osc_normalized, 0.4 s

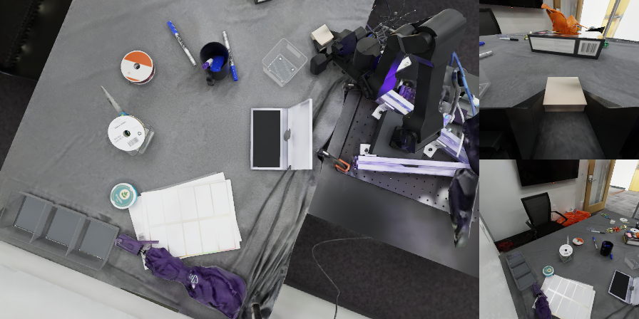R 319 -229 13, 75 -54 -38, -58 -81 0, 47. Camera 410 268 855, 2 -5 -100, -93 -36 0

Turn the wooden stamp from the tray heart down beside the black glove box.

[-0.006, 0.001, -0.013, 0.000, 0.000, 0.000, -0.59]
